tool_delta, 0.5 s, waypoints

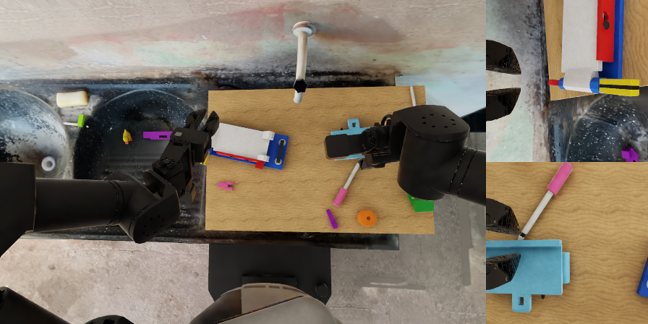R 246 806 113, 1 100 0, -9 0 100, 26. L -156 740 218, 16 68 72, -98 1 21, 18. Camera 890, -9 99 12, 100 9 0

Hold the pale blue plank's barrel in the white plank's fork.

R502499502500500500474 L500500500500500500501
